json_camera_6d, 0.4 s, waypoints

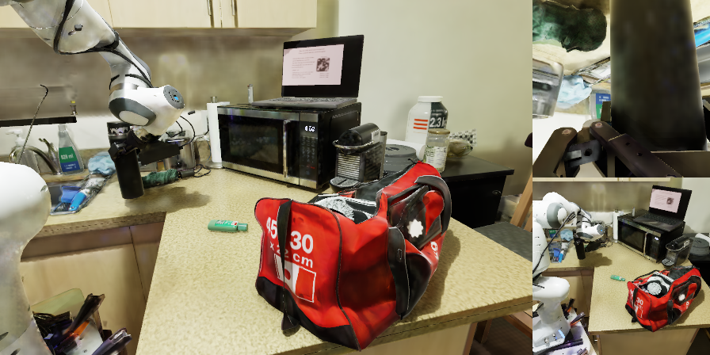R -479 -73 990, -68 41 60, -52 30 -80, 74. Camera 427, -3 -94 -34
{"arm": {"position": [-0.479, -0.073, 0.990], "rotation": [0.509, 0.860, -0.012, -0.525, 0.299, -0.797], "gripper": 0.074}}

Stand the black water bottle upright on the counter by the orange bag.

{"arm": {"position": [-0.482, -0.091, 0.971], "rotation": [0.497, 0.868, 0.012, -0.510, 0.303, -0.805], "gripper": 0.034}}
